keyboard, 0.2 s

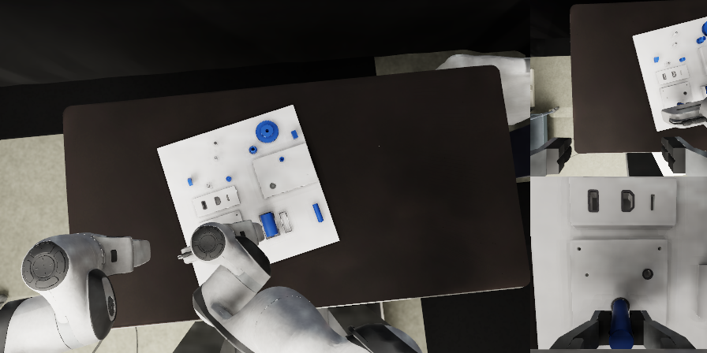R -97 1236 -48, 5 100 -5, 95 -3 31, 15. L -323 993 -55, -2 100 1, 100 2 7, 78. Camera 1285, 0 99 10, 100 0 0

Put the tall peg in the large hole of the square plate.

R> d1 f1 x6
